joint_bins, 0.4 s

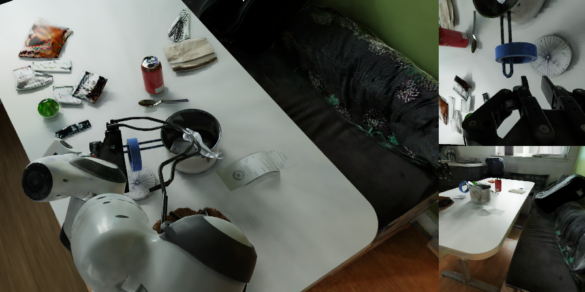R joints 74 48 -40 -96 -17 151 -23, 622 414 150, 57 -25 -78, -81 -1 -58, 27. Camera -25 231 1106, 57 -8 -82, -15 -99 0

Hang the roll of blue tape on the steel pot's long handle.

127 128 129 128 125 128 130 78
